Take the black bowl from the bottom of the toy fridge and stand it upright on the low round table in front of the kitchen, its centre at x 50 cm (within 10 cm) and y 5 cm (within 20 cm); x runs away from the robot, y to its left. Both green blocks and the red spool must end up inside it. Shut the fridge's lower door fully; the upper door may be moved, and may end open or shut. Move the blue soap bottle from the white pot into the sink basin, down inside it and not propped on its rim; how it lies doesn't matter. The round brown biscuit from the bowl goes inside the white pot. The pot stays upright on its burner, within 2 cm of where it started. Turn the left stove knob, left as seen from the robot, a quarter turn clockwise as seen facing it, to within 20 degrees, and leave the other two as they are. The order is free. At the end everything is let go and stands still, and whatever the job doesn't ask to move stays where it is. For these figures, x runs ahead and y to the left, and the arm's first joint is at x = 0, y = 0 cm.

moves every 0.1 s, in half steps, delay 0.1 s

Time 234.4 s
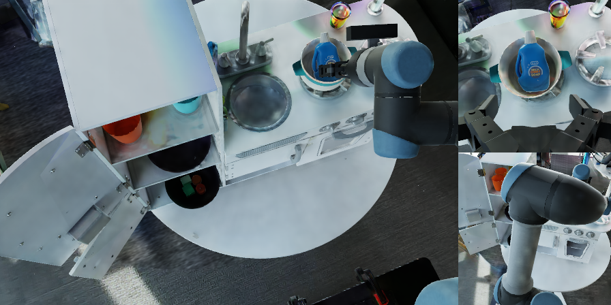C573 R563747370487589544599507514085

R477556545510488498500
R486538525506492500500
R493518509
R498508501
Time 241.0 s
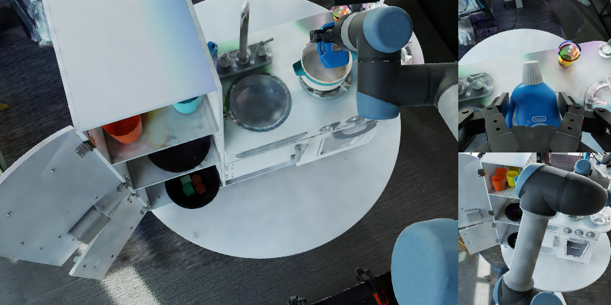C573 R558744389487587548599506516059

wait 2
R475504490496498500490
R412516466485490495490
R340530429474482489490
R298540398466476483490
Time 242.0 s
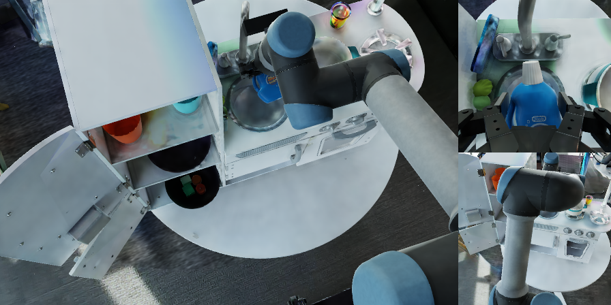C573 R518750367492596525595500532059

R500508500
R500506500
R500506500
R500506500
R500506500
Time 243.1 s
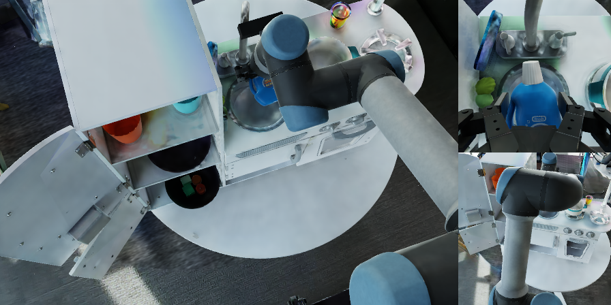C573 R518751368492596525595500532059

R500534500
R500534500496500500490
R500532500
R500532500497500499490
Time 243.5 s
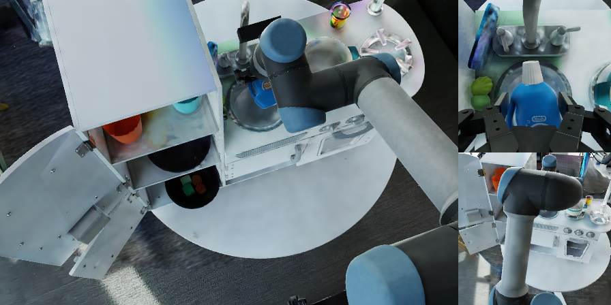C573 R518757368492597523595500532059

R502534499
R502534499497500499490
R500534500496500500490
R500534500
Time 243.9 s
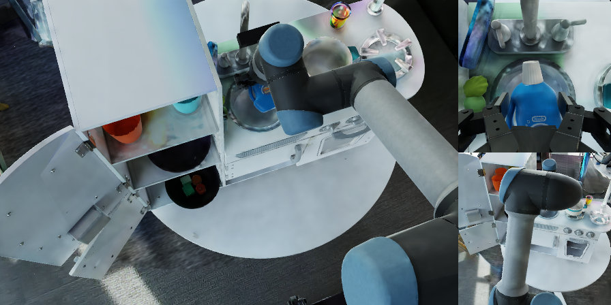C573 R518763368493597522595500532059

R501532502
R501532502497500499490
R503534501
R502534499
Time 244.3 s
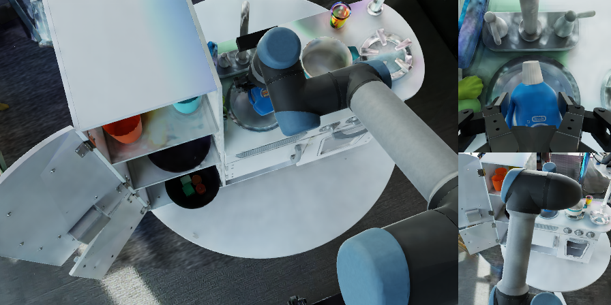C573 R518769368493598520595500532059

R502532499497500499490
R500534500
R500534500
R500532500
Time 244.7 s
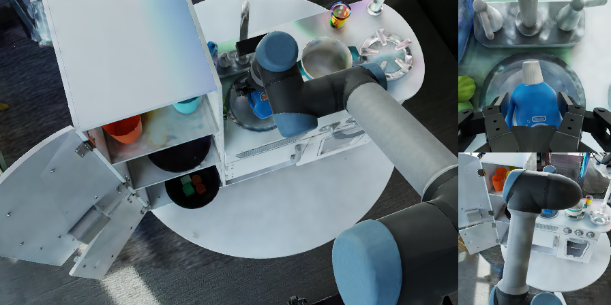C573 R518775368494598519595500532059

R502532499
R501534497
R501536497
R501536497
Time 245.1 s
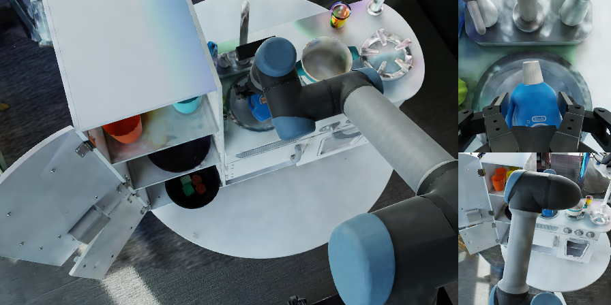C573 R518780368494598519595500532059

R501532497
R501528497
R501520497
R501516497
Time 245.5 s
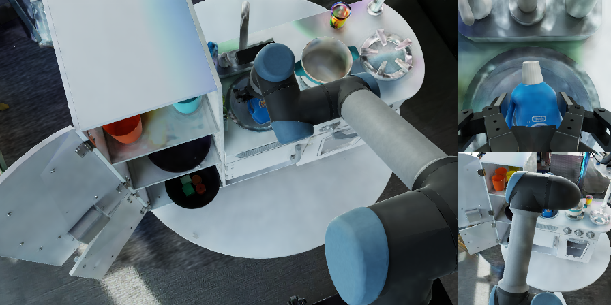C573 R518785368494598519595500532059

R501512497
R501512497
R501508497
R501508497
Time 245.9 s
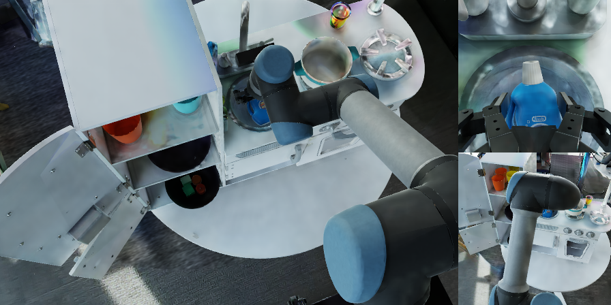C573 R518786368494598519595500532059

R501506497
R501506497
R501504497497500499514
R501504497497500499511
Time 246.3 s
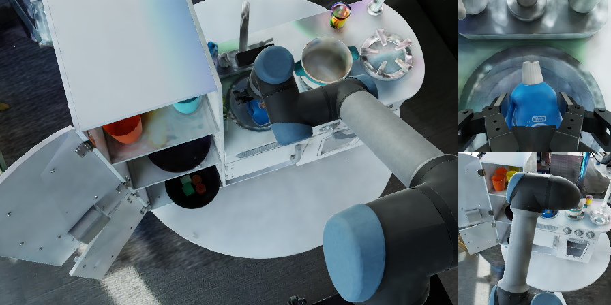C573 R518787368494598519595500532059

R499502498498500501511
R500500500500500500505
hold
hold
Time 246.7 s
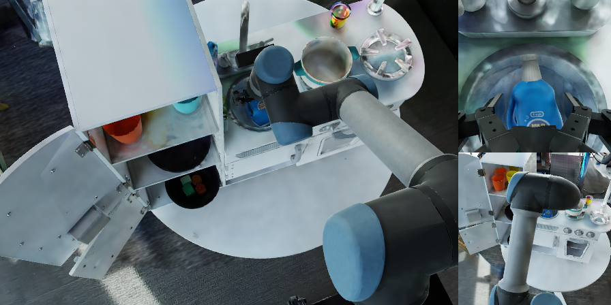C573 R519787368494598518595500532070

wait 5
R499488498
R500476496
R500466496
R502464495
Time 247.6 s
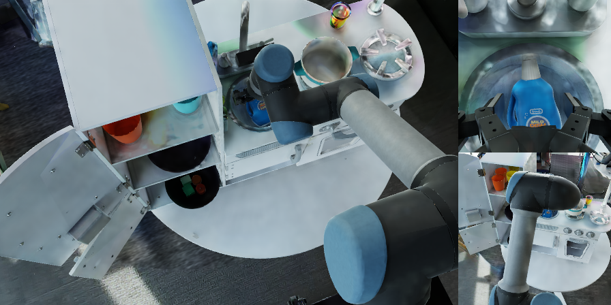C573 R519784368494598518595500532070

R502464493500500500495
R502464493501500502495
R502464493501500502489
R502464493500500500494
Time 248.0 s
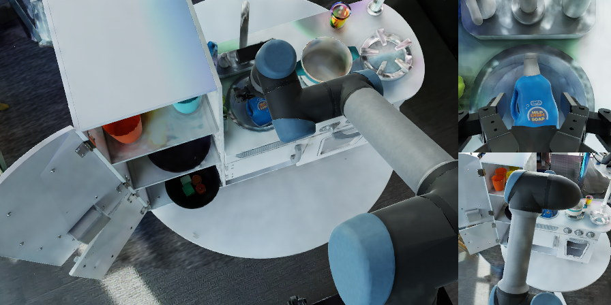C573 R519779367494598518595500532065

R503464492502500499486
R503464492502500499491
R502462495502500499482
R502462495500500500489
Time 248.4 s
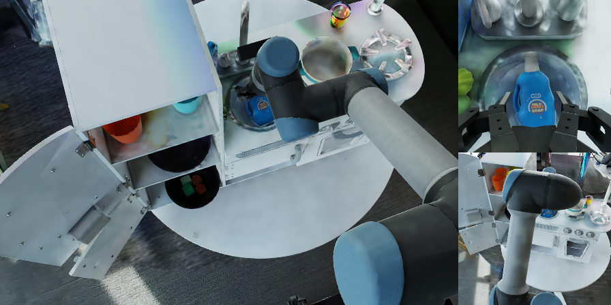C573 R519773365494598518595500532049

R501474497500500500491
R501484497
R500494500
R500494500
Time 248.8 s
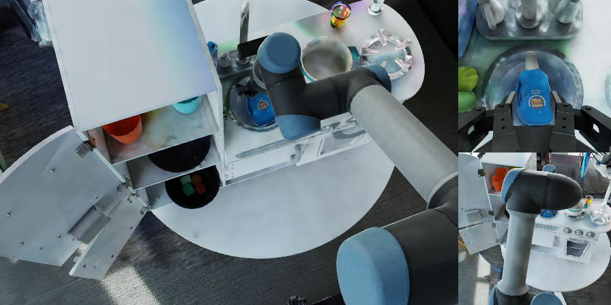C573 R519771365494598518595500532040

R500494500
R500496500
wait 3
R502498493500498500500
R506500472500490500500
R513504444500478500500
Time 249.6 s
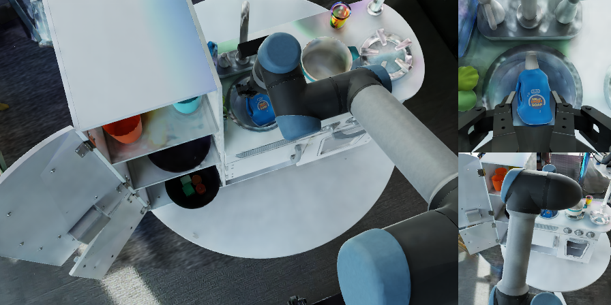C573 R520770363494598517594500533040

R520508413497466499500
R524510386497458499500
R530512362497452499500
R534514343498446501500
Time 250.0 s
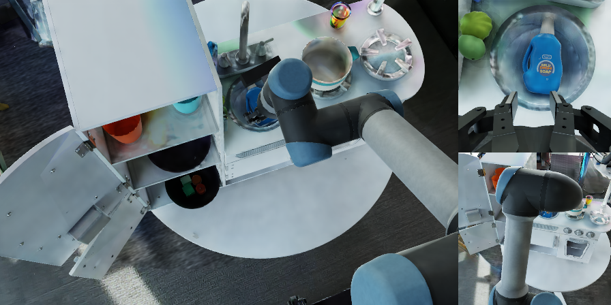C573 R524772343491599514583500556040

R537516329499442503500
R539520318499440503500
R540522315500442504500
R539524318500444504500
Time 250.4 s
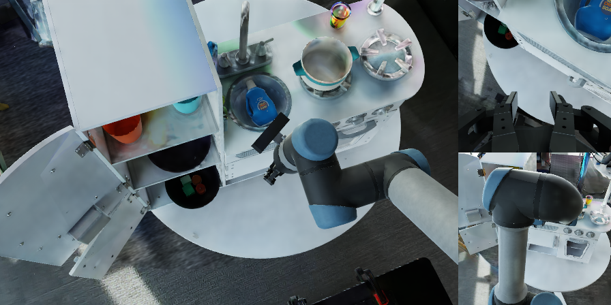C573 R531776310485599508557502582040

R536522327502448506500
R532522344502452506500
R529520369501460504500
R521516400501470504500
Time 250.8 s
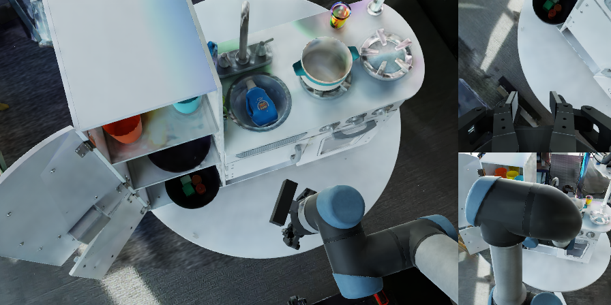C573 R537780280480598503528502596040

R513510439501482502500
R505504474501492502500
R500502496
hold
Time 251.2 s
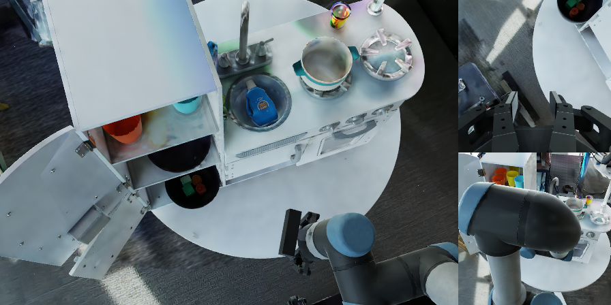C573 R539781273479598502521502598040

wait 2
R496502506
R486508525501496497500
R468518551505490496500
R448534576506482493500
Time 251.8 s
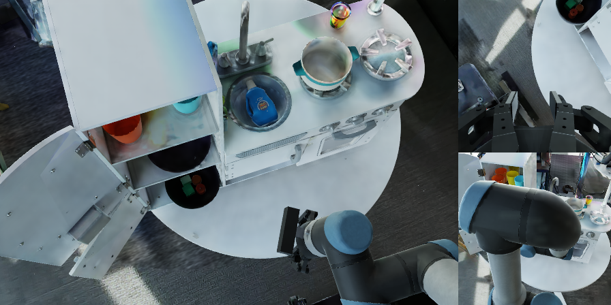C573 R536782277480598503518501598040

R426550593507478491500
R409572604508474488500
R392594604511472489500
R381618597511472489500
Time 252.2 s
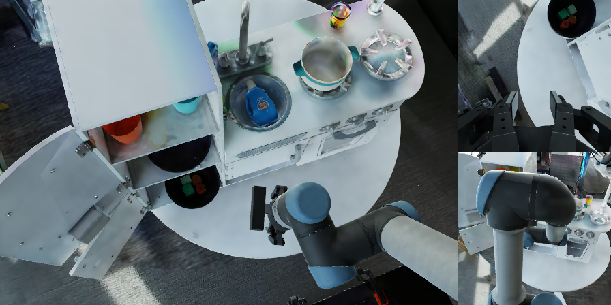C573 R521794295486599506503495600040

R373636583513470489500
R373652564512470487500
R377660543511470489500
R387662524511474489500
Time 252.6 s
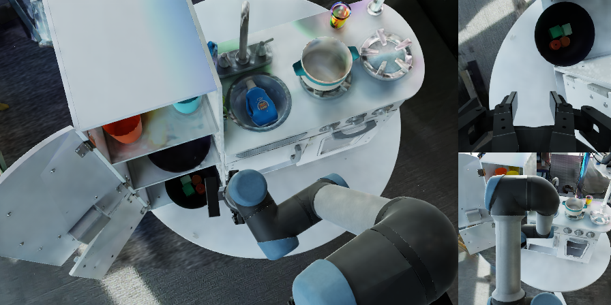C573 R498820308491599511484488598040

R402652508510476492500
R421634496508480493500
R443604492507486495500
R466566494505492496500
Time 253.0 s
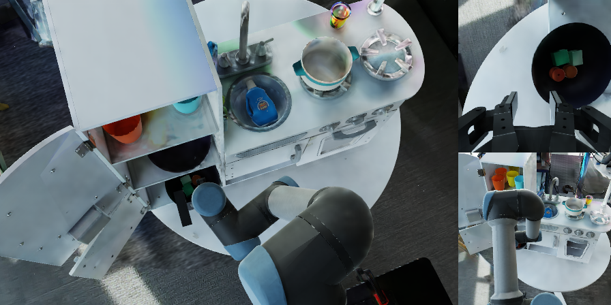C573 R482845308494599515470483594040

R486530497
R496510500
R499504498
R499504498
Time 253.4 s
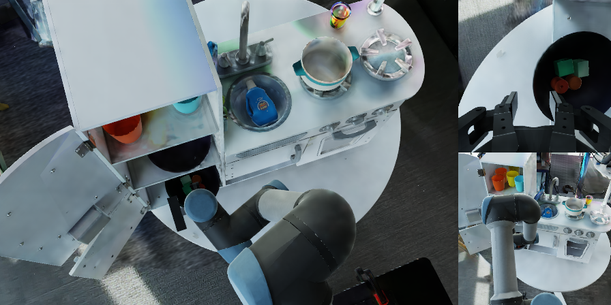C573 R480849308495598517469483593040

R501504497
R502504499
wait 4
R499512503
R496524506
R494532507
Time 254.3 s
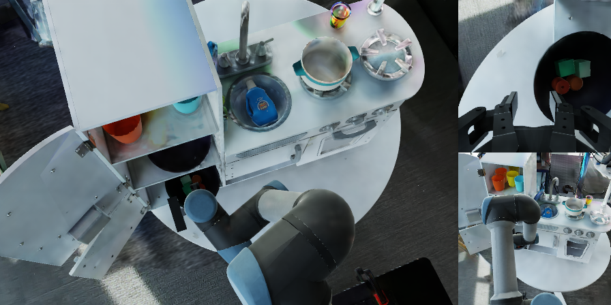C573 R480851308495598516469483593040

R495530508
R496528506
R498526505
R500520504
